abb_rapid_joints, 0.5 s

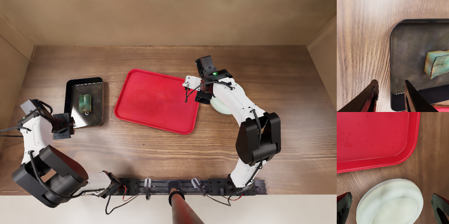R joints 18 111 87 -46 12 -60, 429 -147 100, 37 -9 -93, 90 -23 38, 92. L joints 43 93 62 -50 7 -54, 247 449 87, 23 2 -97, 97 13 23, 30. Camera 29 20 866, 35 0 -94, 0 -100 0
T_ROB_R: MoveAbsJ [17.6,111.4,86.7,-46.2,12.1,-59.9], vmax, fine, tool0;
T_ROB_R: g_MoveTo 92.1;
T_ROB_L: MoveAbsJ [42.7,92.6,62.5,-50.2,7.3,-54.4], vmax, fine, tool0;
T_ROB_L: g_MoveTo 30.2;

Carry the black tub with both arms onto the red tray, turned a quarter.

T_ROB_R: MoveAbsJ [19.3,109.9,84.1,-44.1,13.5,-58.5], vmax, fine, tool0;
T_ROB_R: g_MoveTo 93.0;
T_ROB_L: g_MoveTo 29.5;
